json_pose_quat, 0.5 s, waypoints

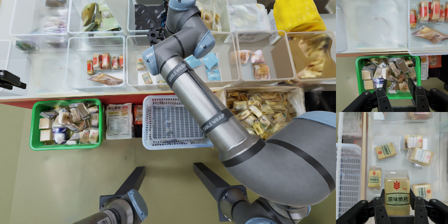R 757 7 134, 0 14 -99, 100 4 0, 49. L 588 585 272, 0 0 -100, 0 -100 0, 47. Camera 381 37 728, 17 -4 -98, -6 -100 3
{"right": {"position": [0.757, 0.007, 0.134], "rotation": [0.049, -0.693, -0.718, -0.050], "gripper": 0.049}, "left": {"position": [0.588, 0.585, 0.272], "rotation": [0.000, -1.000, -0.001, -0.002], "gripper": 0.047}}

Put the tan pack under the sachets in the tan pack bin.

{"right": {"position": [0.758, 0.019, 0.014], "rotation": [0.049, -0.705, -0.706, -0.048]}, "left": {"rotation": [0.000, -1.000, -0.002, -0.001]}}
